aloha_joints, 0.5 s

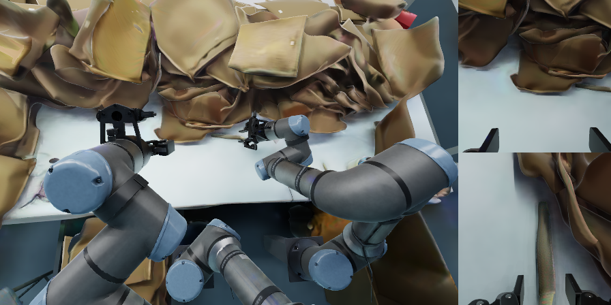R joints -67 -119 -125 1 119 -55, 531 0 43, 18 61 -77, 98 -13 13, 45. L joints -45 -53 -110 -85 71 41, 374 289 436, 48 1 -88, 1 -100 -1, 88. Camera 173 106 988, 29 -5 -96, -6 -100 3
[-0.782, -0.922, -1.922, -1.491, 1.232, 0.711, 1.00, -1.161, -2.069, -2.178, 0.025, 2.075, -0.955, 0.51]

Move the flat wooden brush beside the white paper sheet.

[-0.782, -0.922, -1.922, -1.491, 1.232, 0.711, 1.00, -1.152, -2.095, -2.156, 0.033, 2.071, -0.945, 0.44]
